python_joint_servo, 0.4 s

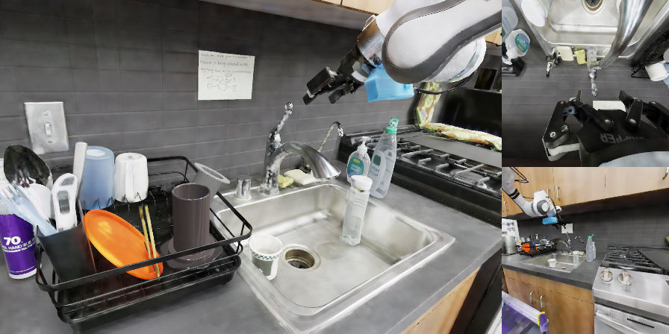R joints 0 -16 3 -140 2 170 -1, 609 40 304, 71 4 -71, -6 100 0, 89. Camera 99 575 405, 76 -53 -37, -54 -83 9
arm.servo_j([0.006, -0.271, 0.061, -2.440, 0.038, 2.971, -0.022])
arm.gripper.move(0.089)

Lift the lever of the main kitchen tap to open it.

finish()
